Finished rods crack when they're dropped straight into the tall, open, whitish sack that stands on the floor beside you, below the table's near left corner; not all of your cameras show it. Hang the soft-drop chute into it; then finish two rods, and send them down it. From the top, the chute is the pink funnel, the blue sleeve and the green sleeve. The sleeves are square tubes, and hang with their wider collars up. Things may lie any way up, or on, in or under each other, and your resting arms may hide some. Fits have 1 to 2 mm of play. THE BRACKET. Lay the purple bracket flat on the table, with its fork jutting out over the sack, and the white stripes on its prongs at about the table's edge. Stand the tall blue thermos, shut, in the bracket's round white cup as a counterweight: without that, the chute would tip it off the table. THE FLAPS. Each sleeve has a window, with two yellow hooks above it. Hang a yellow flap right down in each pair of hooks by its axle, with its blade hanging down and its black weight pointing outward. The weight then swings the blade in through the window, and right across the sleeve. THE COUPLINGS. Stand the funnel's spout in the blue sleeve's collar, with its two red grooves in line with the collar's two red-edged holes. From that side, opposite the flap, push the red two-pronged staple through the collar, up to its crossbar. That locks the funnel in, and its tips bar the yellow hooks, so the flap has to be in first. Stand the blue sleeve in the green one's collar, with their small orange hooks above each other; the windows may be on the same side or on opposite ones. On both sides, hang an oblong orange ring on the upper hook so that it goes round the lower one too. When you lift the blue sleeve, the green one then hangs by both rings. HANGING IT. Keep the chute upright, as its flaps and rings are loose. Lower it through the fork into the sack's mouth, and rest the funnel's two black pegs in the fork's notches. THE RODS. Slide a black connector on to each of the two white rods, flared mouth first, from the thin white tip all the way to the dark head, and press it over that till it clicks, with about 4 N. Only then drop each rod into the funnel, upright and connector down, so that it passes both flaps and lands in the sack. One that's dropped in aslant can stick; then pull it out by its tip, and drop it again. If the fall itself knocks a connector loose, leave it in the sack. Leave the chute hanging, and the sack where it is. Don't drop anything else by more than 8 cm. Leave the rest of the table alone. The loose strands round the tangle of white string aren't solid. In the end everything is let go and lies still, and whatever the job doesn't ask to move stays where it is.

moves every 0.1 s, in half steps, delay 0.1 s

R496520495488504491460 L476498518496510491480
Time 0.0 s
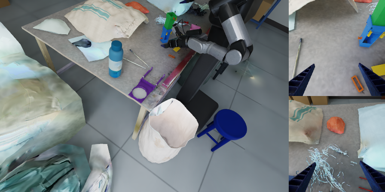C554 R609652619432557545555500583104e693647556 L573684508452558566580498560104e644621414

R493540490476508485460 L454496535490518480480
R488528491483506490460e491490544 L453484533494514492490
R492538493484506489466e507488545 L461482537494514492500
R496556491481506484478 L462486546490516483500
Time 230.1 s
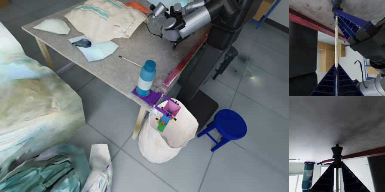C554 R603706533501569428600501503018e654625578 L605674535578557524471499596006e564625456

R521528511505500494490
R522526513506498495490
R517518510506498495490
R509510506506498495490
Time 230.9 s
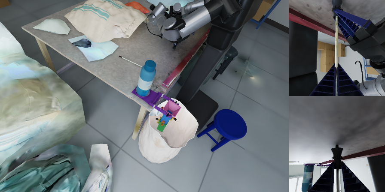C554 R603707533503571429600498503018e653625578 L605674535578557524471499596006e564625456

R498490497
R496488495
R496490495
R496488495
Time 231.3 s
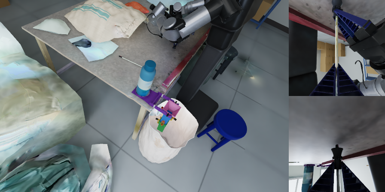C554 R603706534504572430600497503018e653624579 L605673535578557524471499596006e563625456

R498484494 L500504500
R497482492 L500506500
R497484490 L500508497
R498490491e499492508 L500506497
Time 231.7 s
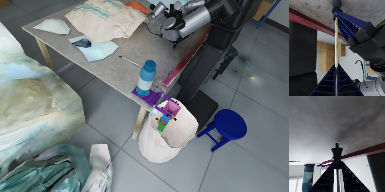C554 R602704533504572430600498503018e654624580 L605673535578557524471499596006e563625457

Re499492508
R507504502
R506504501
R503502500
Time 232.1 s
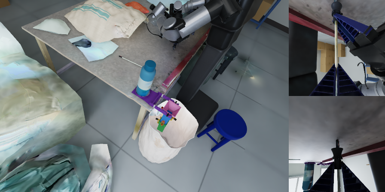C554 R602703533503571430600498503018e654623581 L605674535578558524471499596006e564625456

hold
hold
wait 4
R501508502494500499490
R504516505489500498490
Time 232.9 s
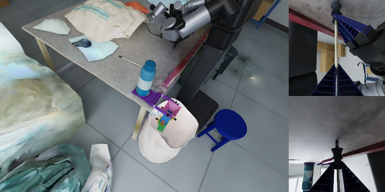C554 R602703533504570429600498503018e653623580 L605674535578557524471499596006e564625457

R502512506492502496490
R502510506
R505512506
R506514508
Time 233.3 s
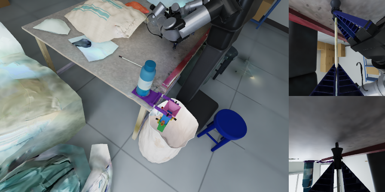C554 R602705533504567425600497503018e647623573 L605674535578557524471499596006e564625457

R507516510
R510518510
R506510508
R505508506
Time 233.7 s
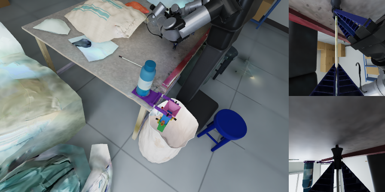C554 R603707533504566425600498503018e645622570 L605674535578557524471499596006e564625456

R505508506
R505508506
R505508506
R505508506
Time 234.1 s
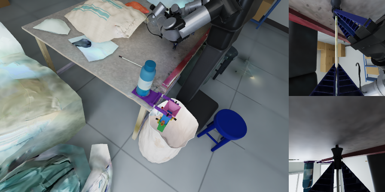C554 R603707533504566425600497503018e644622569 L605674535578557524471499596006e564625456

R505508506
R505508506
R505508506
R505508506
R505508506
R505508506
R505508506
R505508506502500499520
R505508506502500499520
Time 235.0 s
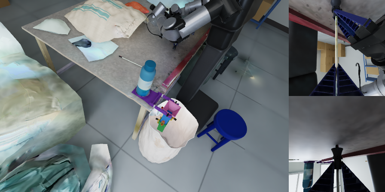C554 R603707533504567425600497503020e644622569 L605674535578557524471499596006e564625456

R504506505502502499515
L502504499
L502504499
hold
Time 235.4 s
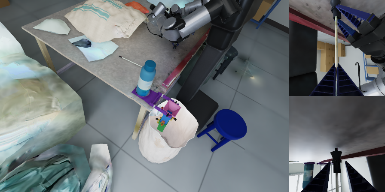C554 R604708534504567426600497503036e644622570 L605673535578557524471499596006e564625457

hold
R499484516
R497470532
R494462542
R495460536e513486538
R499478518e498490511
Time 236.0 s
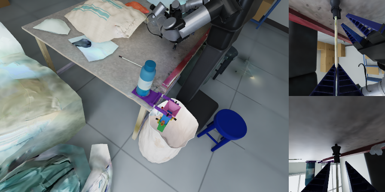C554 R603702541504567426600496502036e647621576 L605674535578557524471499596006e564625456

R501494504e488494491
Re488496487
Re488496487
R499496498e486496488
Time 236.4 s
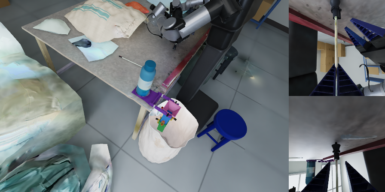C554 R603701543504567426600496502036e649620579 L605674535578557524471499596006e564625456

R499496498e488496487
Re488496487
Re486496485
Re486496485
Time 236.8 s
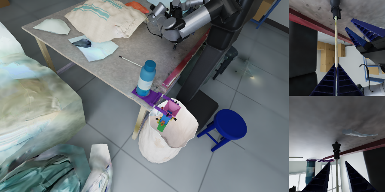C554 R603700543504567426600497502037e649620579 L605674535578557524471499596006e564625456

Re488496487
Re486496485
Re486496485
Re486496485
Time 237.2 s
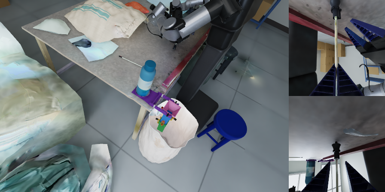C554 R603700543504567426600497502037e649620579 L605674535578557524471499596006e564625456

Re485496486
R517496522500510500506e555510546 L505488474500502503495
R535490546501518502506e606514580 L510476447501502504495
R546488558501522504500 L510470437502502506495
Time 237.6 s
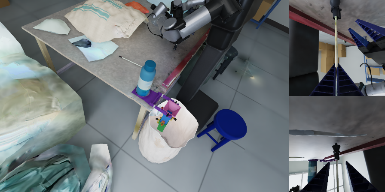C554 R605700546500568426600496497040e655621584 L606672531578558523472499596006e563624453

R524488525499512506500 L508480461
R529494528501512504500 L508486461502504503495
R536494541502518503500 L509484443501504504495
R551500557503522500500 L511482432501506504495
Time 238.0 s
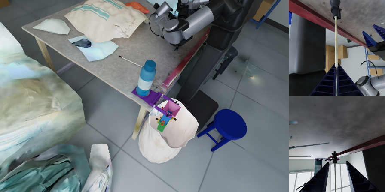C554 R613698554490568427599499485042e673622594 L608669521576561522474497596006e563620443

R529496528500514503500 L507488457
R529498531501514502500 L506492458501504502495
R535496543501520502500 L507490442501506504495
R548502557503522500500 L508490431499506506495
